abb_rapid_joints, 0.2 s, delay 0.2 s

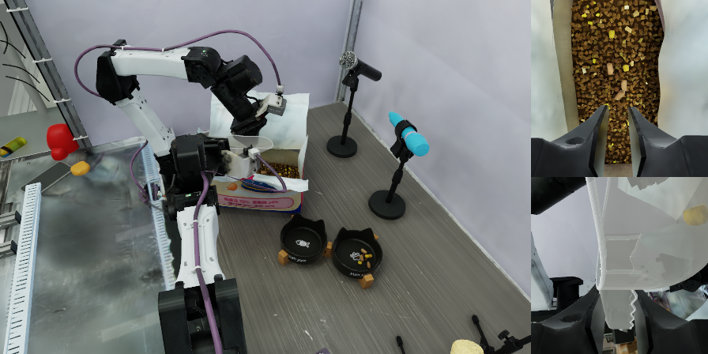R joints 81 71 54 6 20 85, 86 113 312, 47 86 -19, 4 -23 -97, 26. L joints -31 66 68 -57 -1 -2, 232 168 221, 50 -29 -82, -48 -88 1, 17. Camera 8 -529 843, 24 65 -72, 94 -34 0
T_ROB_R: MoveAbsJ [81.3,70.8,53.5,5.8,20.2,84.9], vmax, fine, tool0;
T_ROB_R: g_MoveTo 26.0;
T_ROB_L: MoveAbsJ [-30.8,65.9,68.3,-56.8,-1.1,-2.2], vmax, fine, tool0;
T_ROB_L: g_MoveTo 16.9;

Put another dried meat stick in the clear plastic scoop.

T_ROB_R: g_MoveTo 0.0;
T_ROB_L: MoveAbsJ [-31.8,65.4,58.0,-45.9,-7.8,-10.2], vmax, fine, tool0;
T_ROB_L: g_MoveTo 16.0;
